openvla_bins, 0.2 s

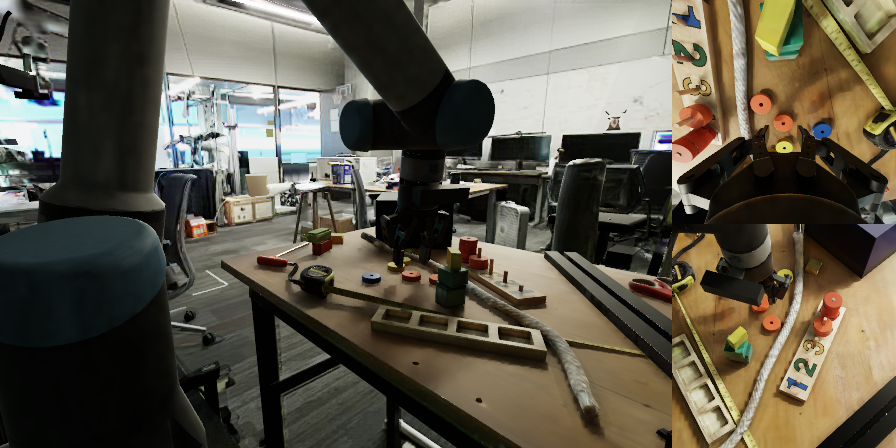R 147 64 664, -3 94 35, -95 8 -29, 45. Camera 250, -2 -98 -21

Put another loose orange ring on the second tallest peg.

128 132 128 128 128 128 135
